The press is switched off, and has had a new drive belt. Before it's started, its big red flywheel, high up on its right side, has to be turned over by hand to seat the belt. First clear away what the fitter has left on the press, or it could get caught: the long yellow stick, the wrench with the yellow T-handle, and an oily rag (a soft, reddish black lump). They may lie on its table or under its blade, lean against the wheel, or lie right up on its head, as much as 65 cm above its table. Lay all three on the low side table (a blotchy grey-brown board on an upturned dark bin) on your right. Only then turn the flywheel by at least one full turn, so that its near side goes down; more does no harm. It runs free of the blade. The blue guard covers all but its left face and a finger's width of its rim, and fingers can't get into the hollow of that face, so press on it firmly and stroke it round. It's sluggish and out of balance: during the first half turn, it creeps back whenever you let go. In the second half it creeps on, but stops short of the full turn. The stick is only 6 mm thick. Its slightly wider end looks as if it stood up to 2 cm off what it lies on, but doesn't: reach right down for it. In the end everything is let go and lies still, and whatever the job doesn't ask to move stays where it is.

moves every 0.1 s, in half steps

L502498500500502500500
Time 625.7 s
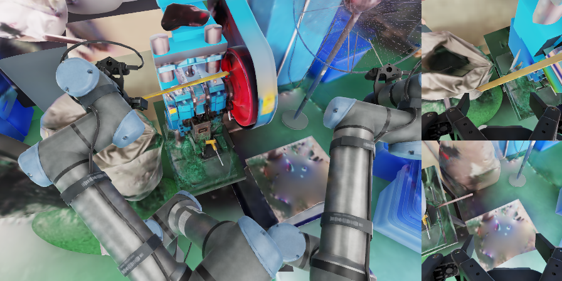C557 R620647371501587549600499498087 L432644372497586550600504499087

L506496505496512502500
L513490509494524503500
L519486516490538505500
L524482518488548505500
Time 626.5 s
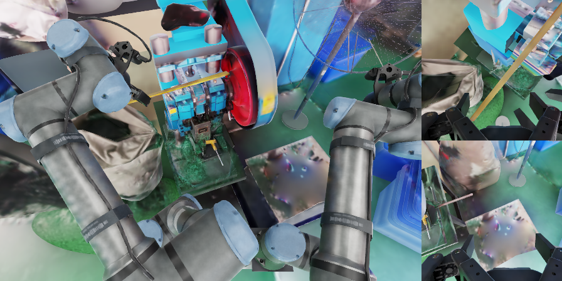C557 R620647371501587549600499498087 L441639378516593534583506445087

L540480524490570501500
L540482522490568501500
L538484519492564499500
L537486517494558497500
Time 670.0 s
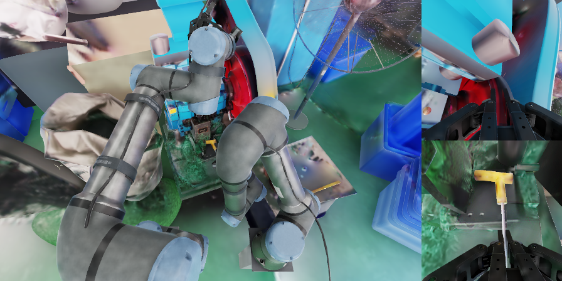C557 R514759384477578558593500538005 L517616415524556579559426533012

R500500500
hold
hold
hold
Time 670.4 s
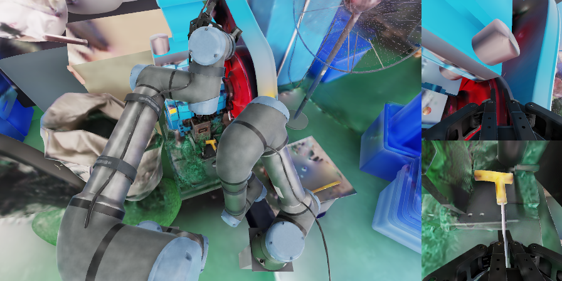C557 R514759384477578558593500538005 L517616415524556579559426533012

R507490495
R511480491
R513476487
R509484491
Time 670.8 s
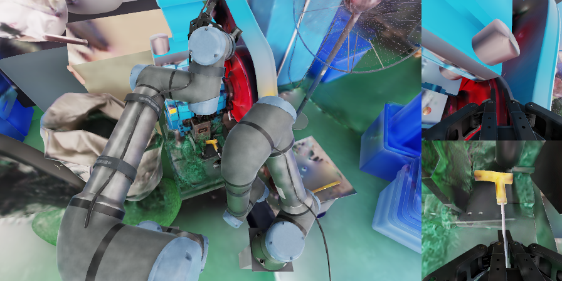C557 R515756383477578558593500538005 L517616415524556579559426533012

R507492493
R505496494
R503496494
R503496494
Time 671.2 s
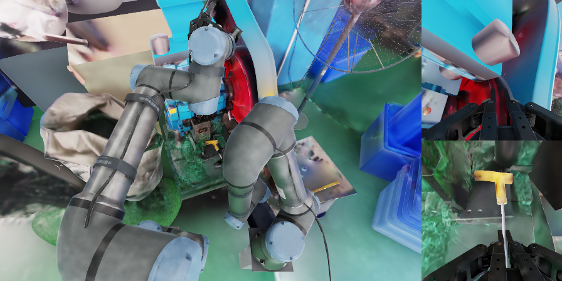C557 R516756381477578558593500538005 L517616415524556579559426533012

R502494496
R502496496
R500496496
R502498496
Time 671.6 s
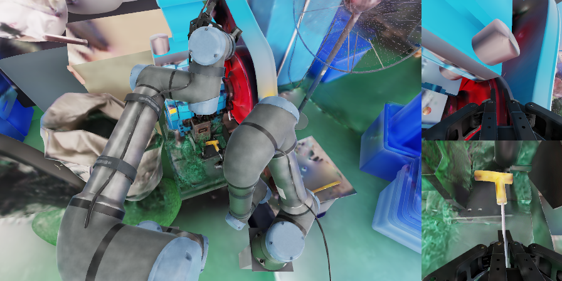C557 R517755381477578558593500538005 L517616415524556579559426533012

R502496496
R502496496
R502496496
R502496496
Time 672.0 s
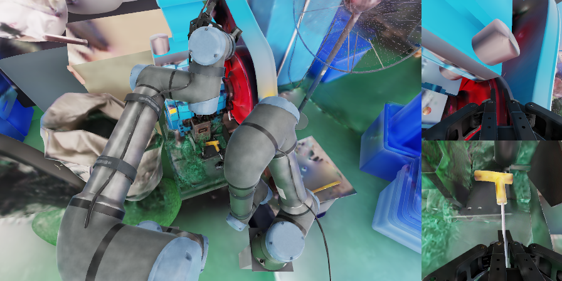C557 R517755380477578558593500538005 L517616415524556579559426533012

R502494496
R502496496
R500496498
hold
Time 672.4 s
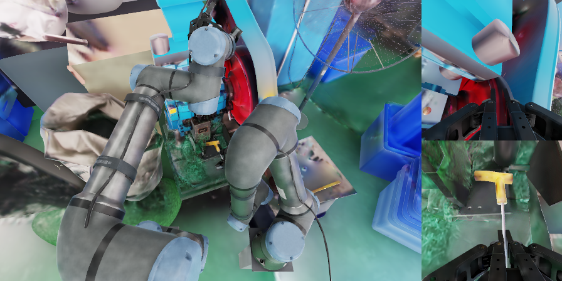C557 R518754379477578558593500538005 L517616415524556579559426533012

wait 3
R502500498498498500495
R508498495494494499495
R521496488490488499495
R532490481486480499495
